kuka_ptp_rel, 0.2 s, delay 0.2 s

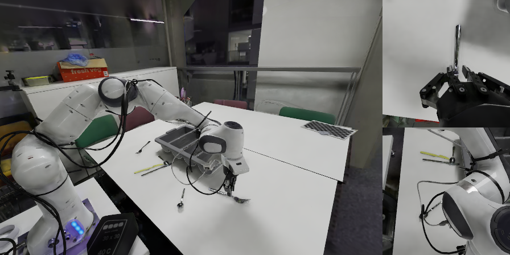R joints -1 53 -40 -93 42 130 19, 556 -393 43, -1 -2 -100, 97 23 -1, 34. Camera 51 -684 650, 63 65 -42, 69 -72 -7

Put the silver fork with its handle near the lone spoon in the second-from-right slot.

PTP_REL {A1 0.08, A2 -0.11, A3 0.00, A4 -0.19, A5 -0.01, A6 0.07, A7 -0.02}
GRIP(34.8)
